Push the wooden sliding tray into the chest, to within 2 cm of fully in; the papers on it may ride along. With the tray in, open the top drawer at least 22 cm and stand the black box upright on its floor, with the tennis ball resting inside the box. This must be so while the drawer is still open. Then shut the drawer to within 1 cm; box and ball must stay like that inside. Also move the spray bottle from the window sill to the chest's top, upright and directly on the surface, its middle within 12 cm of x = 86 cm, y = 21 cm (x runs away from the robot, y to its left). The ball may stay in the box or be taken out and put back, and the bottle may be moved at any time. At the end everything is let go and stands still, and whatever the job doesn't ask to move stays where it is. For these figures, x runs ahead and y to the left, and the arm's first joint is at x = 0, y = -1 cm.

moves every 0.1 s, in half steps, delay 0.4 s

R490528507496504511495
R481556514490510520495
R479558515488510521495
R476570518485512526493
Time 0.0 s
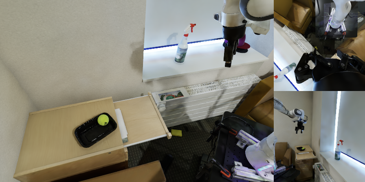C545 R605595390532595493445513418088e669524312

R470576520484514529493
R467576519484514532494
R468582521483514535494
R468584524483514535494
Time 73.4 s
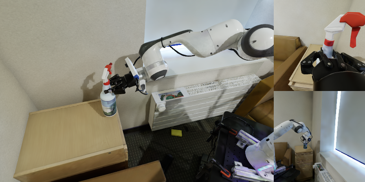C545 R457641393407518469468500595040e610569379

R467548492502496493490
R473554497502496493490
R480544500502498493490
R484540502
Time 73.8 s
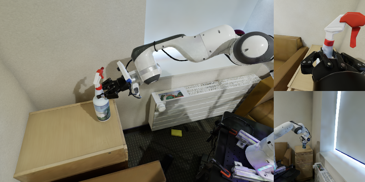C545 R450642387408518465464500593040e604572377

R490536503
R492534503504498495490
R494532502504498495490
R493532500505496496490
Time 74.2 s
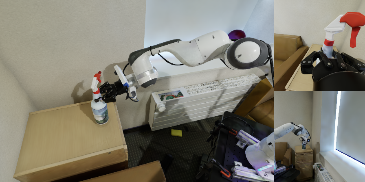C545 R447648385409518464464501593040e601577376

R494532499505496496490
R493532498506496495490
R495528496506496495490
R495522496508496497490
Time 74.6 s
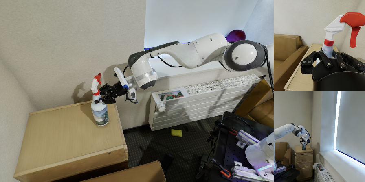C545 R447651386408518464464502593040e600579376

R495518496506496498490
R495514496506496498490
R495514496505496496490
R496514495505496496490
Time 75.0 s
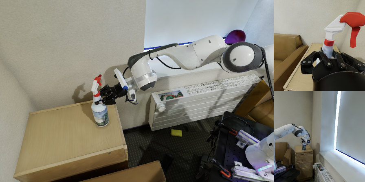C545 R447654386408519464464502593040e599581376

R496514495505496496490
R496514495505496496490
R499512498
R500512500
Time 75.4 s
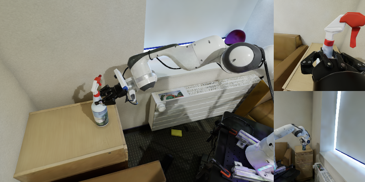C545 R446654386408519464464502593040e599582376

R502512503
R504516502
R504522502
R506526501
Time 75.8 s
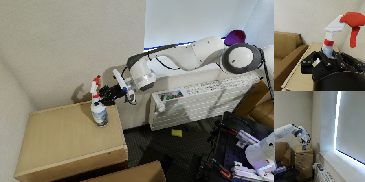C545 R445654385409520463462500593040e598582376

R506530501
R504530499
R504532499
R506532498
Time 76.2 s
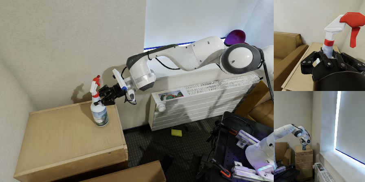C545 R445654386409520463462500593040e598582376

R506532498
R506532498500500497540
R506532498500500497540
R506532498502500496540
R507528500502500496539
R506516501502500499529
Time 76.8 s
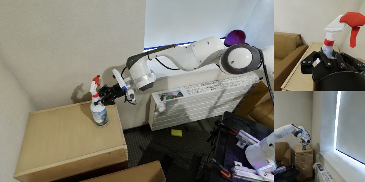C545 R445654386409519463462500593040e598583376

R503502500502500499521
R500494500503500500511
R500492500
R500494497
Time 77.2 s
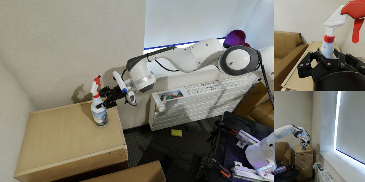C545 R446659386410521463462501593074e597584376

R502496496
R502496496
R503496498
R503496498
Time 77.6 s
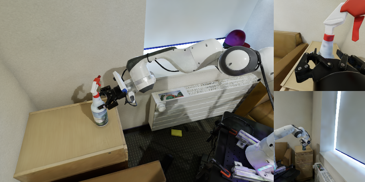C545 R446658386409521463462501593085e597585376

R504498499
R504500499
R525488507
R544476512
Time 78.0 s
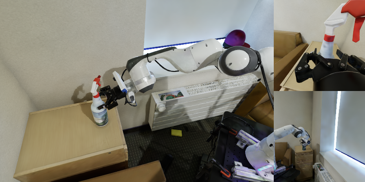C545 R445658386409521463462500593085e597585376

R569468523
R590462531
R585468524
R586470519
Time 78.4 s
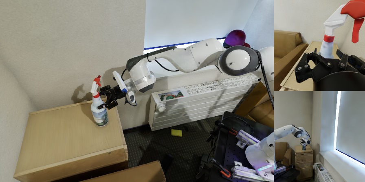C545 R446657386409521463462500593085e599583377

R579474509494498502500
R571476505494498505500
R562476504494498505500
R547478500494498505500
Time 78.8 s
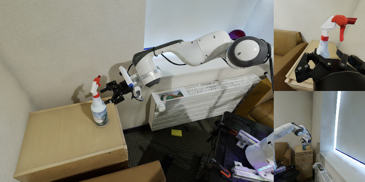C545 R455654392409523465463499593085e605577380

R539478499494498505500
R532478496494498505500
R528478497495498506500
R526478498495500506500
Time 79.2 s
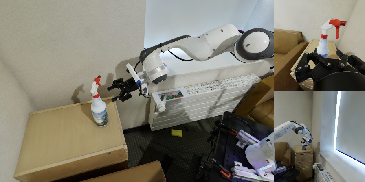C545 R465652395410524464463499593085e612571382

R526478501495500506500
R526478501495500506500
R524478502495498506500
R520478500493498508500
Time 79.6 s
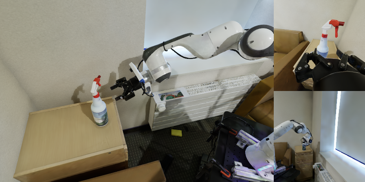C545 R469652396410524464463499593085e614568382

R513480498493500508500
R509482496495500506500
R505482494495500506500
R504482495495500506500
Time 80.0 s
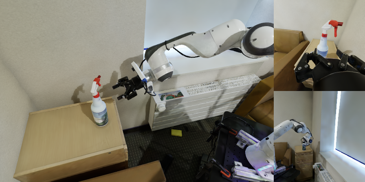C545 R471651397410524464463499593085e616567382

R505482496495500506500
R506486498495500506500
R504490499
R503496500
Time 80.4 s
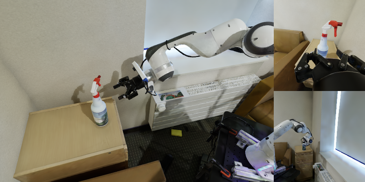C545 R472651397410524464463500593085e617566382

hold
hold
hold
hold
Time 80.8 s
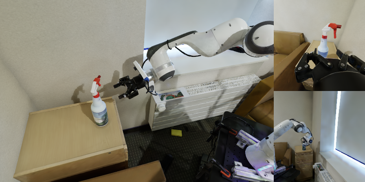C545 R473649397409521464463501593085e617565383

hold
hold
hold
hold
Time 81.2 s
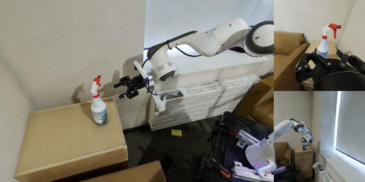C545 R473649396409520463463501593085e618565383

hold
hold
hold
hold
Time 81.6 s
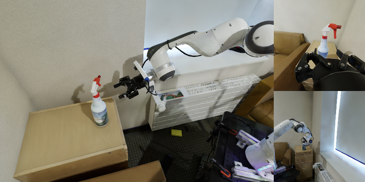C545 R473649396409520463463501593085e618565383

hold
hold
hold
hold
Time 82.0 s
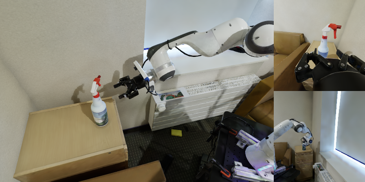C545 R473649396409520463463501593085e618565383

done
